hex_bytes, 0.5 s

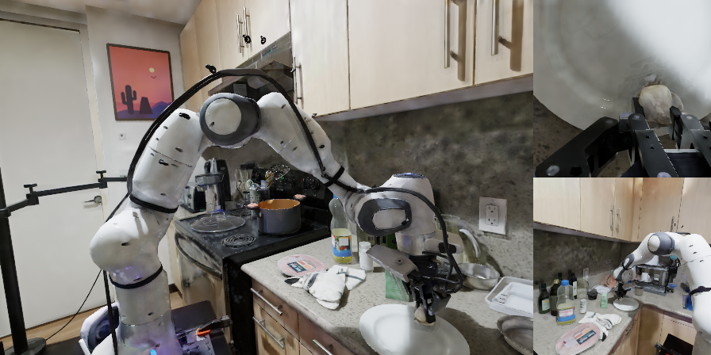R 362 421 603, 12 99 1, -19 2 98, 24. Camera 411, -1 11 99, 100 6 0

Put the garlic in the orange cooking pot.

94CADB6487CF7FD782FF4
